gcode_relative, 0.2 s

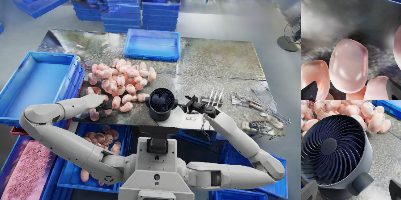R 487 -174 312, 57 70 -43, 78 -62 1, 83. L 478 418 109, 14 5 -99, -23 97 1, 79. Camera -94 35 1304, 50 2 -87, 7 -100 2

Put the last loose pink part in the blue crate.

T1 G91 G1 X0.0 Y0.0 Z0.0 A0.0 B0.0 C0.0 S84.2
T2 G91 G1 X1.7 Y1.6 Z-23.2 A0.3 B0.1 C-2.3 S81.2
